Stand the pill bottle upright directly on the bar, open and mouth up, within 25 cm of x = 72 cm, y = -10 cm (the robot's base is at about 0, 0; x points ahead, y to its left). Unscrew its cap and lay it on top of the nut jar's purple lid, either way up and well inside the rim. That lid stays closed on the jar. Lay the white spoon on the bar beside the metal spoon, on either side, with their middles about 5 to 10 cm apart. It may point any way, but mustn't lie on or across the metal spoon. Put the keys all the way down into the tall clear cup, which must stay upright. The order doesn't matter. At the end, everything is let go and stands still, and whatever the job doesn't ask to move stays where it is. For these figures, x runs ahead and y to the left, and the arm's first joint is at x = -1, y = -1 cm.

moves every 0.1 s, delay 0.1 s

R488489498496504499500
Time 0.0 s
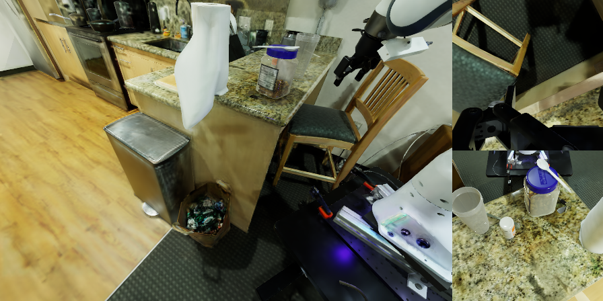C542 R613560413504596527406513469087e644460287

R476478496493507498500
R453464494489513497500
R434454494487517497500
R419458497490520498500
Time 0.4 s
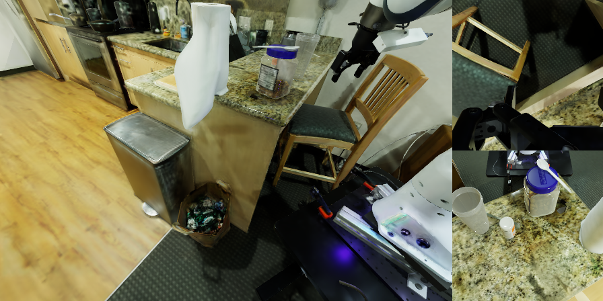C542 R607554411508597522404513475087e642460289

R412466499493521499500
R409480502497521500500
R408490503501521501500
R408496504504521501500
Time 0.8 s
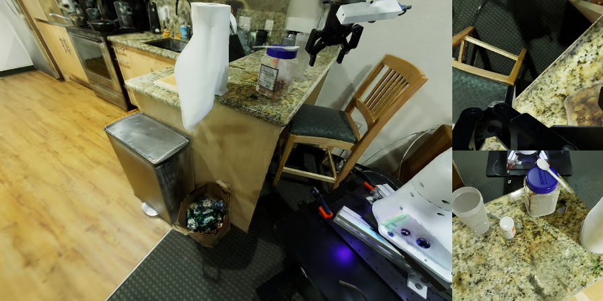C542 R582544409512598517401513494087e636457297

R408498503506521501500
R408498506508521500500
R408499510509521500500
R412503516510521502500
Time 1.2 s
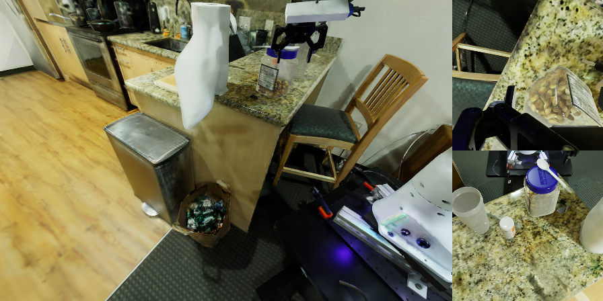C542 R555544408514596523402510514087e628456309

R417507522511522504500
R435510525510519505500
R451510526508516505500
R471506520505510503500
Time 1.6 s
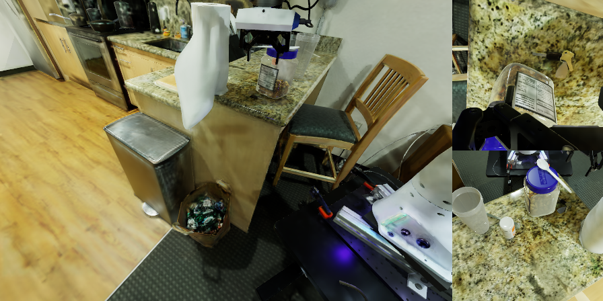C542 R532547412515594532406504533087e620458324

R483501514503506502500
R491497508502503501500
R494494504
R496494503
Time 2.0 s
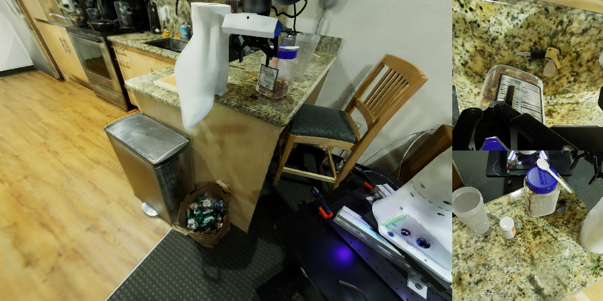C542 R528549415515593533408501539087e616459330

R496495502
R498497502
hold
hold
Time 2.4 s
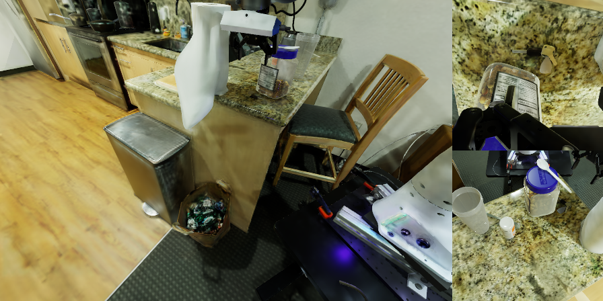C542 R526547416514593535408499540087e616460331

hold
hold
hold
hold
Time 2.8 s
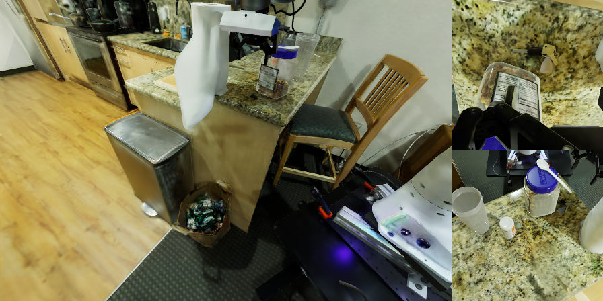C542 R527548416515593534408500540087e616460331

hold
hold
R507515505503502498460
R513531512507503497460
R521553518511505495460
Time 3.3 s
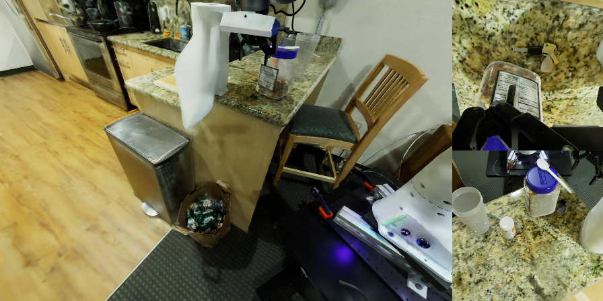C542 R527548417517592536409501541080e615460332

R526570522514505494460
R523566519512504495460
R519556515509503497460
R511533508505501500460
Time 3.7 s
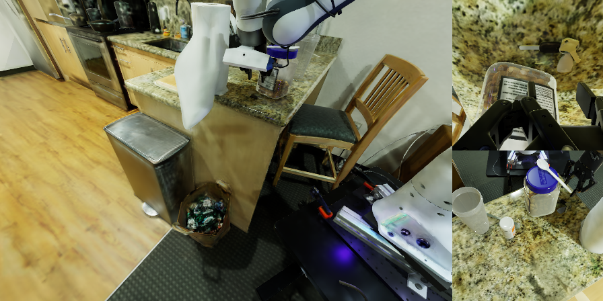C542 R534565423526585546412502547043e613462338

R505515504503500501462
R502504500502499502471
R501500499501499502480
R501500498501499502489
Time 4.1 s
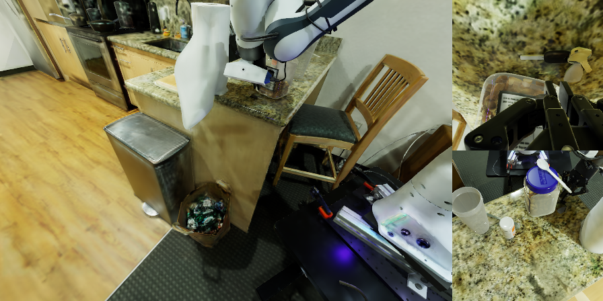C542 R536571425528583548412502548006e611464341

R502500499
R503500499
R504499498
R504499497
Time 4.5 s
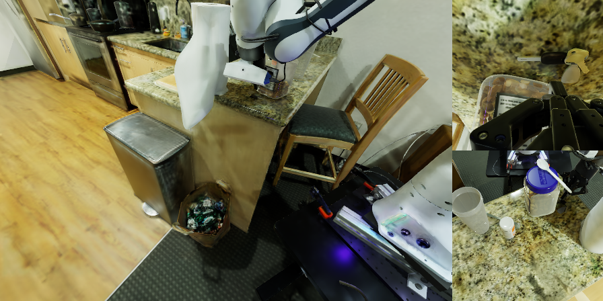C542 R536572426527583549412500548000e611464341

R503498497
R502499498
hold
hold
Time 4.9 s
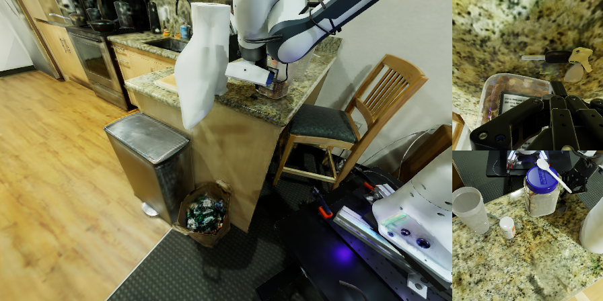C542 R537571425526583550412500547000e612463339

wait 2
R500508503
R501516506499499500500
R502521508
R502524509
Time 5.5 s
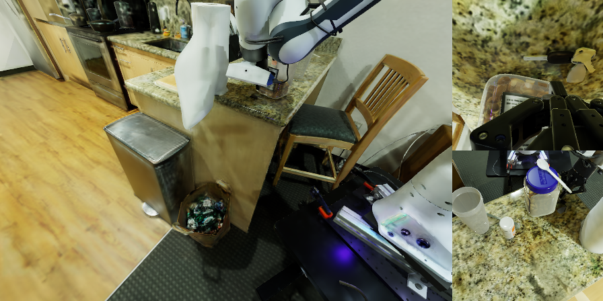C542 R538572425526583550412500547000e612463340

R500522507
R498518505
R496512504
R496508503
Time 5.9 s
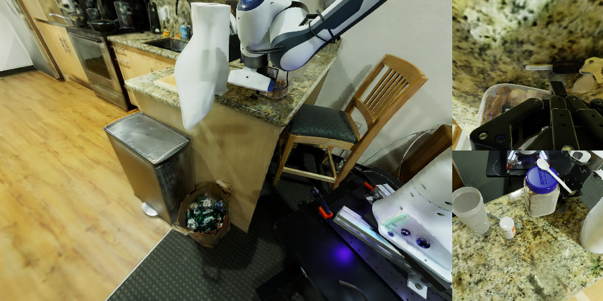C542 R539577426526583549412500547000e612464342

R495506497
R494505490
R493505484
R493503480
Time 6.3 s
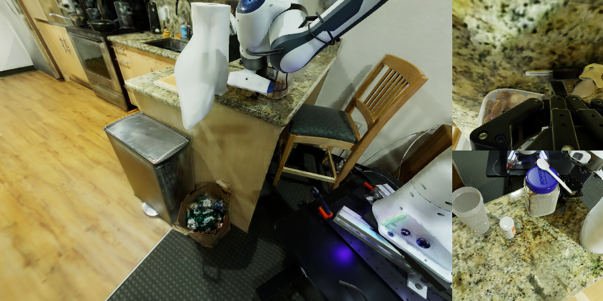C542 R538578425526583549412500547000e611464342

R494502479
R496499478
R498498484
R500498488
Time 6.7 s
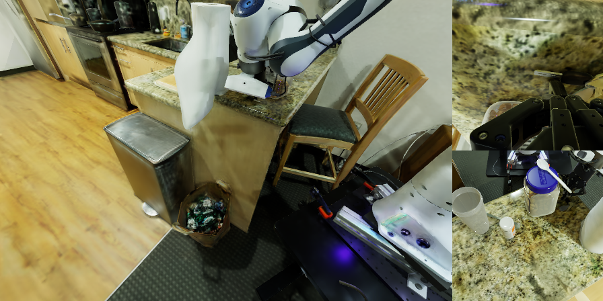C542 R536580420525583550411500546000e611464340

R501487493500498499500
R502476495500496499500
R501476496499480499500
R501481496499464498500
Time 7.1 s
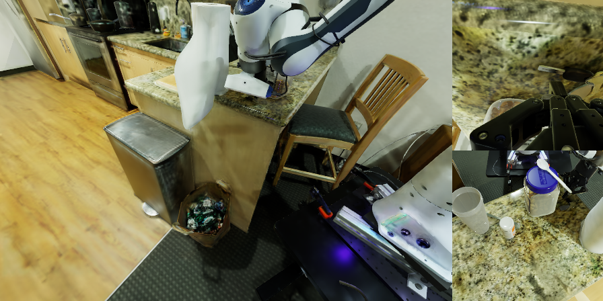C542 R535577419524583551410499543000e612463338

R505488494500453498500
R510493495502448497500
R513494491504446497500
R512494487506445497500
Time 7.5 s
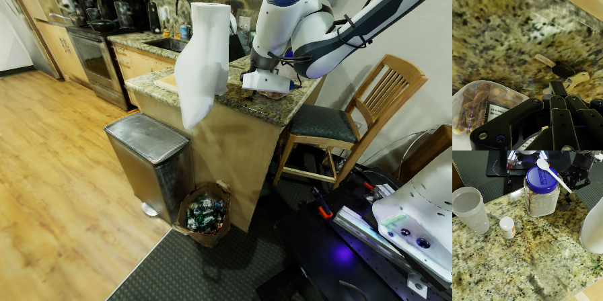C542 R532574418498583556400497500000e618459330

R511492484507448498524
R510492482507450499524
R508493485506460499521
R507494489506469499512
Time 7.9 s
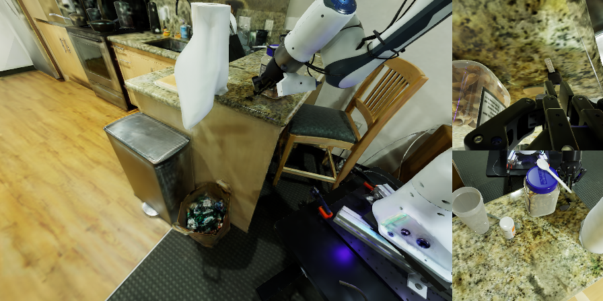C542 R534572413468580551413497450016e624457325

R504496495505481499500
R503497499504489498500
R502497502503494498500
R502498504503497498500
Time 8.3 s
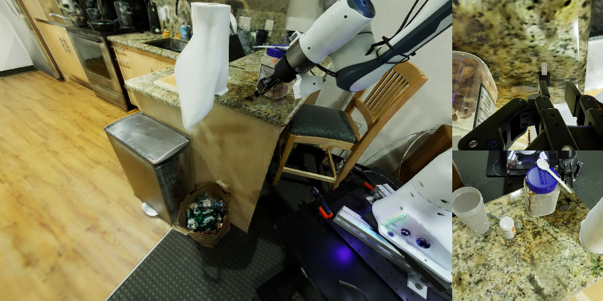C542 R535571410458578546424497434024e625457325

R502498504502498498500
R503498505502498498500
R502498505
R502498504
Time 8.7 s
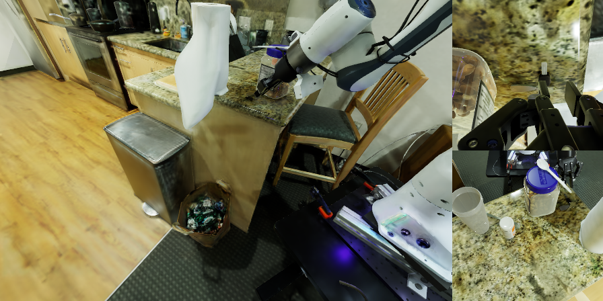C542 R535571410457578546426499433024e625457325

R501499502
hold
hold
hold
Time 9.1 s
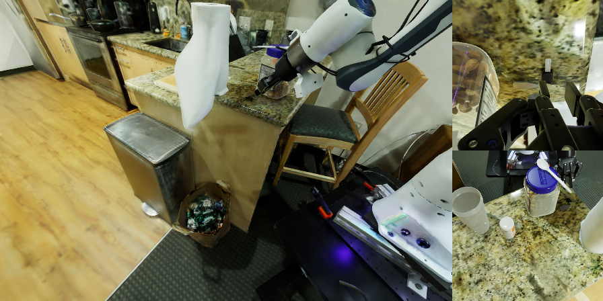C542 R535571411458578546426500432024e625457325

hold
hold
hold
hold
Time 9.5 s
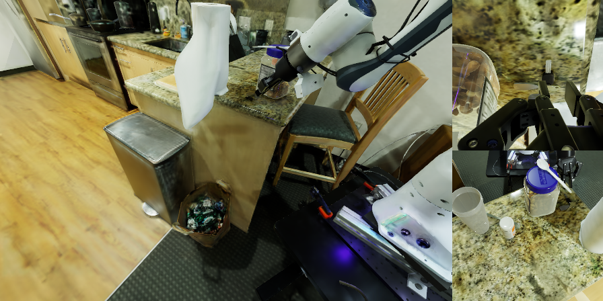C542 R536571411458578546426500432024e625457325

R497504501500501500500
R497507504501503501500
R495511506502504502500
R494511514503505503500
R491515522503507504500e488508534
